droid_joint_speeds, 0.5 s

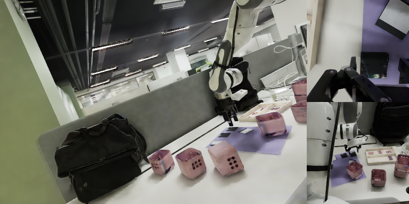R joints -12 42 7 -104 -7 147 -21, 640 -57 43, 0 0 -100, -34 94 0, 66. Camera -83 600 399, 95 -30 -7, -31 -88 -36

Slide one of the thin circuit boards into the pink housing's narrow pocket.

[0.01, 0.10, -0.02, 0.03, -0.01, 0.07, 0.00, 0.21]
